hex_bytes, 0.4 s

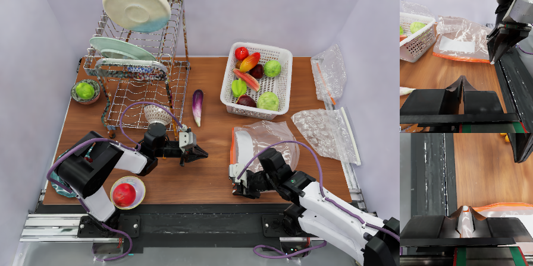R 128 899 282, -79 62 5, 5 -2 100, 16. L 24 860 398, 98 17 6, 6 -1 -100, 0. Camera 954, 1 87 49, 100 -1 0

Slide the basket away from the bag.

80B8087FB80D8097FAFFF800800800800800800FFF
